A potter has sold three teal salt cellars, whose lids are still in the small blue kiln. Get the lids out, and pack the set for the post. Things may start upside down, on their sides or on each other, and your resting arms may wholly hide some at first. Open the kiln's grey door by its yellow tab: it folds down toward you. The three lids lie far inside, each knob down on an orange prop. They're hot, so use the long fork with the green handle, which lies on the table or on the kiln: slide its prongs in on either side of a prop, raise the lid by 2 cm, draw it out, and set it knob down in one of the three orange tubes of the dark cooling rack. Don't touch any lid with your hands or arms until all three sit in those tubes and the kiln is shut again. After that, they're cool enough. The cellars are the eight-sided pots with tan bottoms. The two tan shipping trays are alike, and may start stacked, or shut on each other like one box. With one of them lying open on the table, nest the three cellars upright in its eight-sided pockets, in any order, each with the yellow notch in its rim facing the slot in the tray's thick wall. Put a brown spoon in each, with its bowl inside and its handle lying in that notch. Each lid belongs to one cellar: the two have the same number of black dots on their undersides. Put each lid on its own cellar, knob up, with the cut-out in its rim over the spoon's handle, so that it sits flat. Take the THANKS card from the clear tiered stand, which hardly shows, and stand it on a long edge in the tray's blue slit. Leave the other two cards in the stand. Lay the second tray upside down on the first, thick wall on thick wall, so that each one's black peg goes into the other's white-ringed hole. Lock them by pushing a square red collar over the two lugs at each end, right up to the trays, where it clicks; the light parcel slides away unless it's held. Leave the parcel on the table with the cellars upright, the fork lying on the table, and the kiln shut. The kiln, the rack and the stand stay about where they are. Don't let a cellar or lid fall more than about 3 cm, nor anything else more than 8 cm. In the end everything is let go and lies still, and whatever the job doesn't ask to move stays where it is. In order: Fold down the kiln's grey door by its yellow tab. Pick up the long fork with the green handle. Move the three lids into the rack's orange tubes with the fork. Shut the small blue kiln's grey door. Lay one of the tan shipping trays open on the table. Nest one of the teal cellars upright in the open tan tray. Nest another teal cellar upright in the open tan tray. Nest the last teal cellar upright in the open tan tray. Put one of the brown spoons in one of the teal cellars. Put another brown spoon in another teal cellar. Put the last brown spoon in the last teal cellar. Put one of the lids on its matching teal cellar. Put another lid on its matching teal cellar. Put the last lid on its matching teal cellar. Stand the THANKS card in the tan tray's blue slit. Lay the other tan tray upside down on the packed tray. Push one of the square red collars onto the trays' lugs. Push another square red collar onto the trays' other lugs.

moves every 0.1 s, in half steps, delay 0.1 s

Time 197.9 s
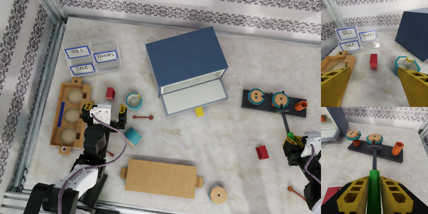C576 R614718277489557582599503511020 L454714310507537593599506490093

R499506498
R499508496
R499508496
R499508496
R499508496
R499508496
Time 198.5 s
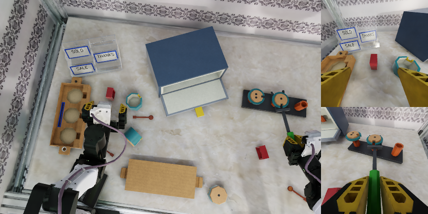C576 R614718277489557582599503511020 L454714310507537593599506490093

R499508496
R499506496
R499504498
hold
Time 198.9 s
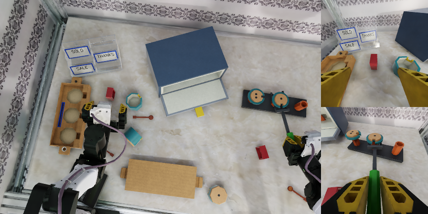C576 R614719276489558581599504511020 L454714310507537593599506490093

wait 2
R499502480500498500490
R497506464498496501490
R493506437498494501490
R492506412498492501490
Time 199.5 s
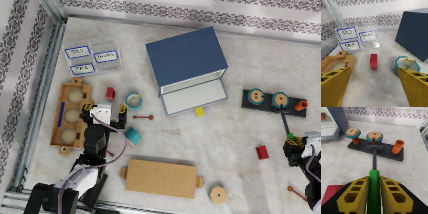C576 R615719274488559580599504511020 L454714310507537593599506490093

R490504401498494501490
R489506402498494501490
R478500418498492504490
R468494434498490507490
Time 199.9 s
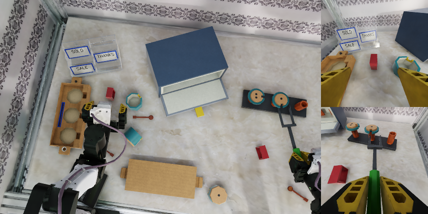C576 R618718260493560580600502507020 L454714310507537593599506490093

R457480452497488510490
R453474460497488510490
R454466468499490511490
R462458471500492510490
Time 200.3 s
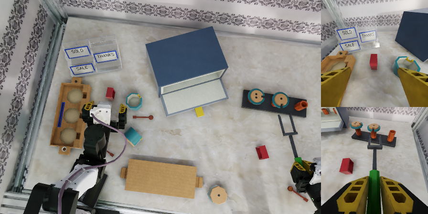C576 R615715254492561579600503509020 L454714310507537593599506490093

R467448478503492508490
R467446478503492508490
R466446476503490508490
R465446474502490509490
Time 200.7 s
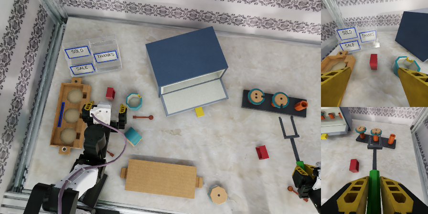C576 R613707251492561579600502509020 L454714310507537593599506490093

R462444474502492509490
R459442474502494509490
R448434480502496509490
R442428485501498507490
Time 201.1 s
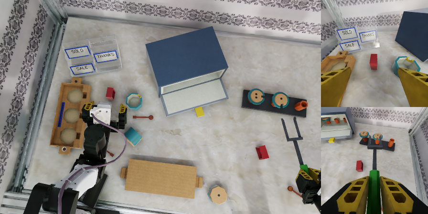C576 R611698248492561579600502509020 L454714310507537593599506490093

R427436501502496506490
R418450516503496508490
R419464523503498508490
R426468526503502508490
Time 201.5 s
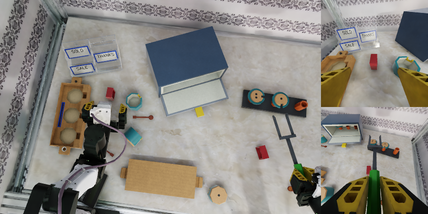C576 R597689250485560579598501518020 L454714310507537593599506490093

R434460529508502504490
R439450536514502502490
R460450534516506500490
R456450535517502502490
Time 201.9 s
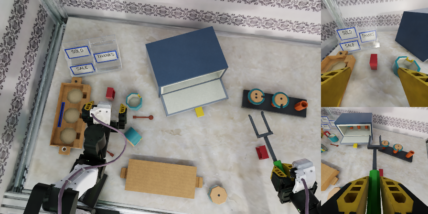C576 R584687253479561576597502525020 L454714310507537593599506490093

R447448537518500504490
R431448539518492504490
R445452536518494504490
R447450537518496504490
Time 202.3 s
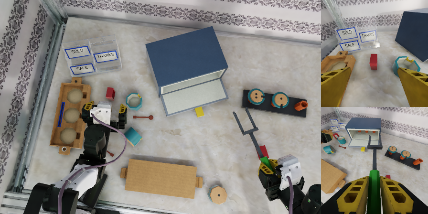C576 R573684256473560575594502533020 L454714310507537593599506490093

R440448540519494505490
R423446541521488507490
R437446537520492509490
R440462540520494509490
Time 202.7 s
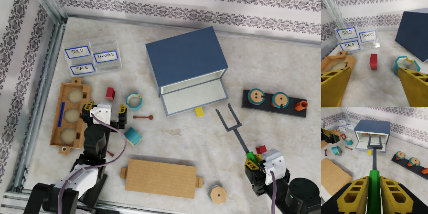C576 R562683260467560573591501541020 L454714310507537593599506490093

R436472545520496509490
R434476545520494509490
R446494545519496511490
R460506547519500511490
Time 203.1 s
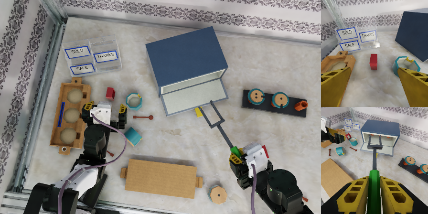C576 R553685264463559572589500546020 L454714310507537593599506490093

R466522544517502509490
R469544538513500507490
R472548535512500509490
R473540537513502510490
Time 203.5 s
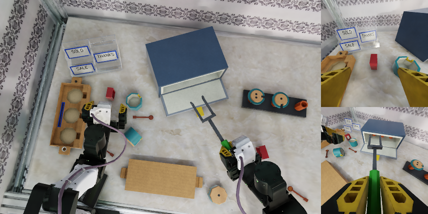C576 R549694269462558572589500546020 L454714310507537593599506490093

R470536539513502510490
R469534538513500510490
R477518529513500507490
R480512526511502507490
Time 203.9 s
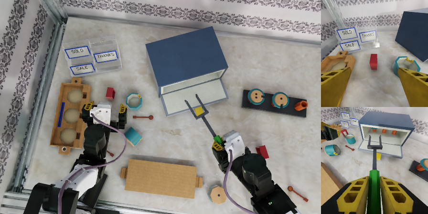C576 R546703274462559571589500546020 L454714310507537593599506490093

R478504527511502507490
R478508527508500507490
R481504525508500507490
R481492525508500507490
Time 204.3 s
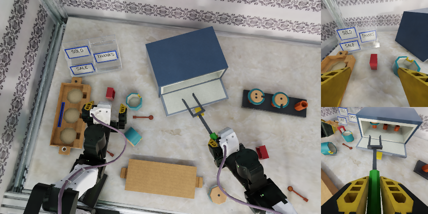C576 R545708276463561570589500547020 L454714310507537593599506490093

R480484526511500507490
R480482526511500507490
R480480526511500507490
R480482526511500507490
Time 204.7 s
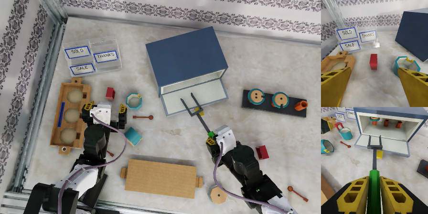C576 R544711278463562570589500547020 L454714310507537593599506490093

R481480525511500507490
R483476521511500507490
R485474517511500507490
R487472516511500507490
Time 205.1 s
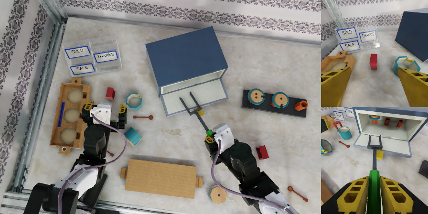C576 R543711280463562569589500547020 L454714310507537593599506490093

R487474513511502507490
R487476513511502507490
R489478511508500507490
R492482509507500505490
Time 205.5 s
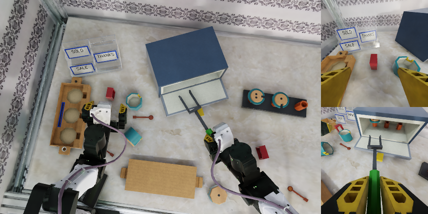C576 R542709281462559571588500547020 L454714310507537593599506490093

R497490505
hold
hold
R500504497
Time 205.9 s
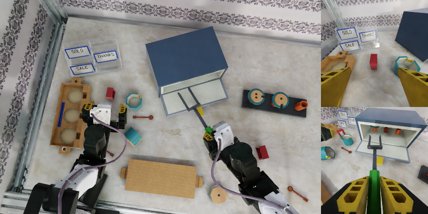C576 R541708282462557572589501546020 L454714310507537593599506490093

R500504497
R500504497
R500504497
R500504497
R500504497
R500504497
R500504497
R495506509
R488506520500500500490
R482506532
R477498539
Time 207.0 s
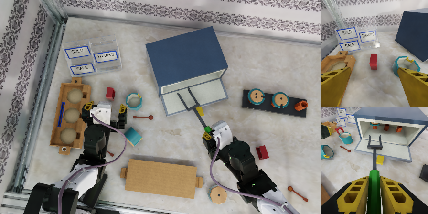C576 R540711283462560571589501546020 L454714310507537593599506490093

R475492543508500504490
R477494541508500504490
R481502538505500503490
R484508535
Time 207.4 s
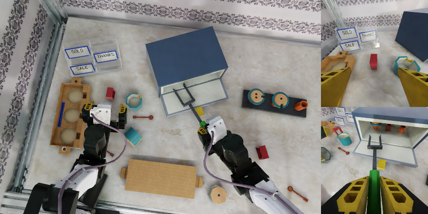C576 R537713288462559571588501547020 L454714310507537593599506490093

R486512531503500500490
R487514528
R487514528501500502490
R487518528
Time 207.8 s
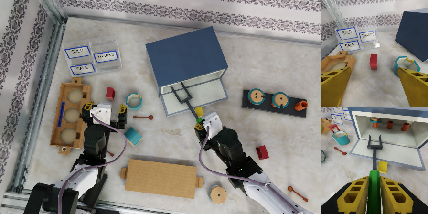C576 R535716292462559571588501547020 L454714310507537593599506490093

R488520527499500498490
R488524527
R488524527495500497490
R490526526492500496490
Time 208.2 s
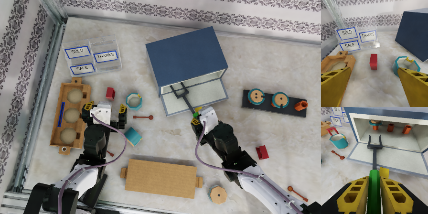C576 R532717297461557572588501547020 L454714310507537593599506490093

R490524526492500496490
R490524523492500496490
R492524522491502495490
R492522522491500495490
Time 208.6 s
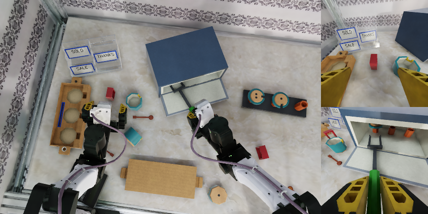C576 R529718303461557573588501547020 L454714310507537593599506490093

R491522525491500495490
R491522525491500495490
R491522525492500496490
R490520523492500496490
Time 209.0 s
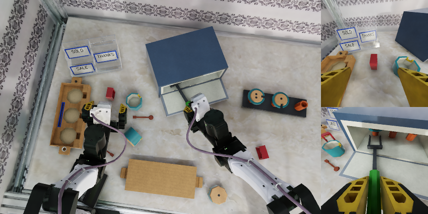C576 R527718308461557573588501547020 L454714310507537593599506490093

R491520525492502496490
R491520525492500496490
R491518525492500496490
R493518521493500495490
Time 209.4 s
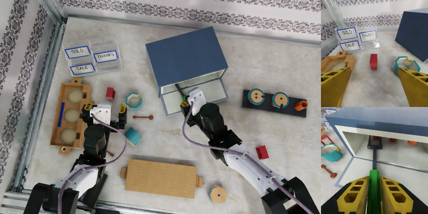C576 R524718313461556573588501547020 L454714310507537593599506490093

R497518512493500495490
R499516508493500495490
R499516511495500497490
R499514511495500497490
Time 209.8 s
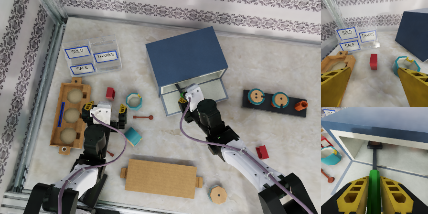C576 R523717316461556573588501547020 L454714310507537593599506490093

R499514511495500497490
R499512511495500497490
R497510512
R499512508
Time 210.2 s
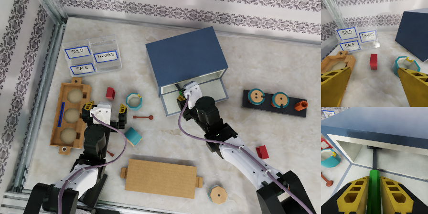C576 R521717318461556573588501547020 L454714310507537593599506490093

R502516503495500497490
R504518499495500497490
R506518498495500497490
R506518498495500497490
R506518498495500497490
R506516498495500497490
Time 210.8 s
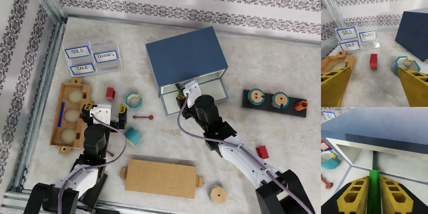C576 R521717318461556573588501547020 L454714310507537593599506490093

R504512499
R504510499
R504510499
R506510498
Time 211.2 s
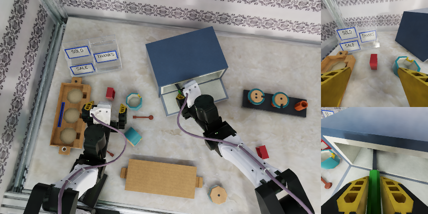C576 R521718319461556573588501547020 L454714310507537593599506490093

R505510496
R503510495
R502510496
R502510496
R502510496
R502508496
R502508496
R503504498
R503498498
R503492498500500500490
R503488498
R503482498
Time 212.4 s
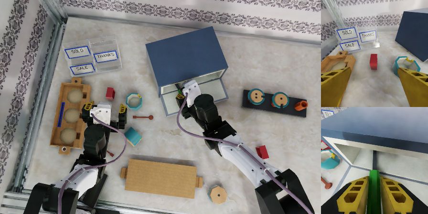C576 R521717319461557572588501547020 L454714310507537593599506490093

R503478498503500500490
R503472498504500502490
R503468498
R503462498505500503490
R500456497507500502490
R502452499508500504490
R502446499508500504490
R502442499509500505490
R502436499509500505490
R502432499512500506490
R500426500513500507490
R498428501513500507490
R500428503513500507490
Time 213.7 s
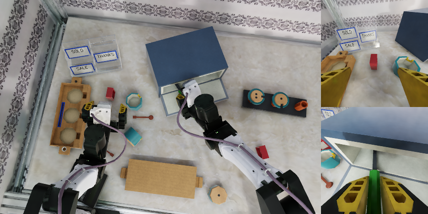C576 R521717318461558572588501547020 L454714310507537593599506490093

R500428503513500507490
R498430504513500507490
R498430504513500507490
R498430504515500509490
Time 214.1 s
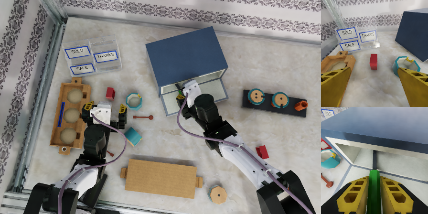C576 R521717318461558572588501547020 L454714310507537593599506490093

R497432505516500508490
R496440508516500508490
R498460507512500506490
R497482505508500504490
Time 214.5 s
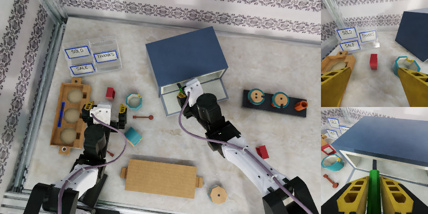C576 R521709318460554574588501547020 L454714310507537593599506490093

R497492505505500503490
R498494504
R498494504
R498496504
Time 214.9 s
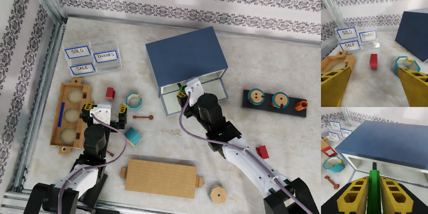C576 R521708318460553575588501547020 L454714310507537593599506490093

hold
hold
hold
R500494500
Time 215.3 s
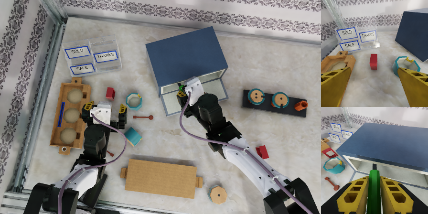C576 R521708319459552575588501547020 L454714310507537593599506490093

R500486500503500500490
R502480499
R502472496504500502490
R504472492
R507474487
R509478485
R508478484
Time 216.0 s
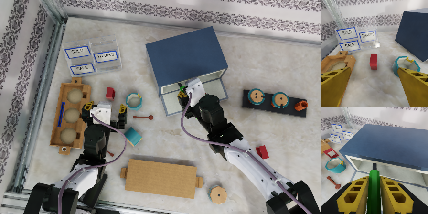C576 R522706317459552575588501547020 L454714310507537593599506490093

R509478483
R509478483
R508476484
R509476485504500502490
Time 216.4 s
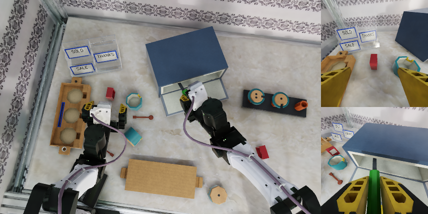C576 R524706313460552575588501547020 L454714310507537593599506490093

R507476487
R508476484
R511480479
R515484470
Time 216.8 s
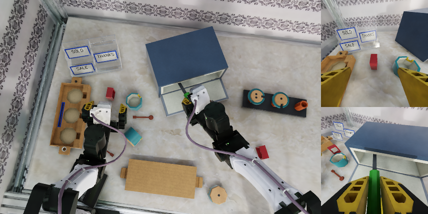C576 R526706310460553575588501547020 L454714310507537593599506490093

R517488466
R518492465
R520494461504500502490
R522496457
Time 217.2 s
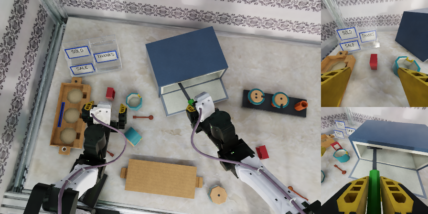C576 R529706304460552575588501547020 L454714310507537593599506490093

R526496452501500502490
R527498448
R529498446500500500490
R527498448
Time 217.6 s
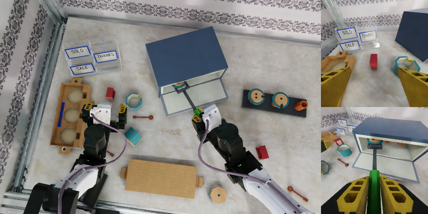C576 R534707294460552575588501547020 L454714310507537593599506490093

R518498465
R516500472
R515504473
R515504470
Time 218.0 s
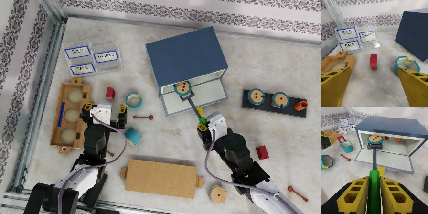C576 R537707289460552575588501547020 L454714310507537593599506490093

R513502474499500498490
R509500485
R507502487
R508508484
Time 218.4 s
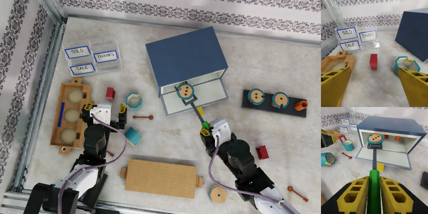C576 R538706286459551576588501547020 L454714310507537593599506490093

R511512481
R509510480
R509508483
R506508488
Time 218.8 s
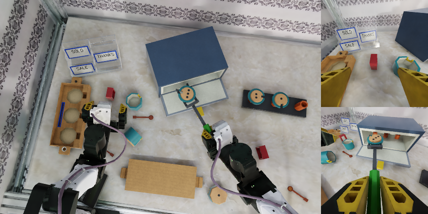C576 R540706283460552576588501547020 L454714310507537593599506490093

R504508492
R503510495
R503510495
R502510496
R502508496
R502508496
R502508496
R502508496
R500506497
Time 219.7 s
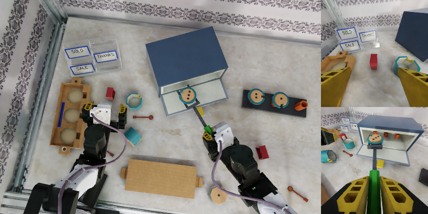C576 R540707282460552575588501547020 L454714310507537593599506490093

R500504497
R500504497
R500504497
hold
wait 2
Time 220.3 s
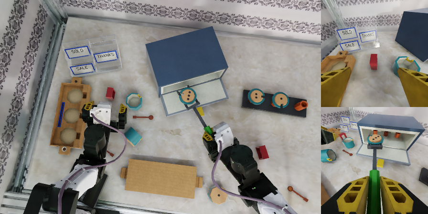C576 R540707282460553575588501547020 L454714310507537593599506490093

hold
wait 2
R511494489497502500490
R523488477
R550484476499508498490
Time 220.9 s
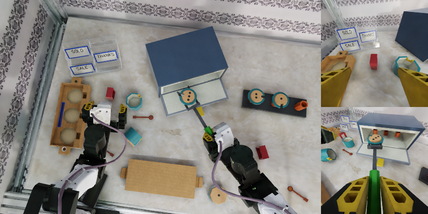C576 R541706280460553575588501547020 L454714310507537593599506490093

R575486482499514498490
R562498492498514497490
R562504492495514497490
R567506491495514497490
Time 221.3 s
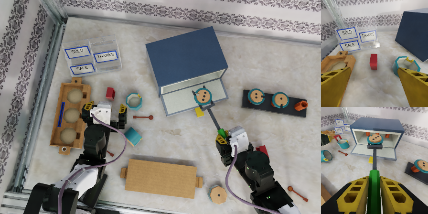C576 R551703279466552578592500539020 L454714310507537593599506490093

R585504489496516498490
R563502493499512498490
R558500493499510498490
R559500491499510498490
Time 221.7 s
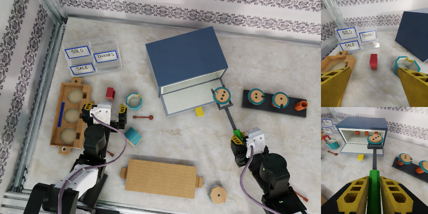C576 R564702278475552582595499530020 L454714310507537593599506490093

R578496492500514500490
R561496493500512500490
R556498494500510500490
R559502494500510500490
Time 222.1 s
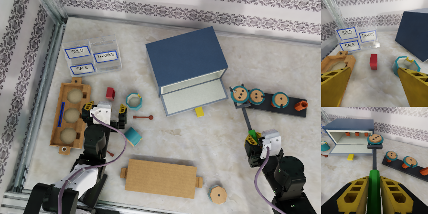C576 R575700277483551585598498521020 L454714310507537593599506490093

R577502495503514500490
R559500497503510500490
R556502497503508500490
R558502500506508501490
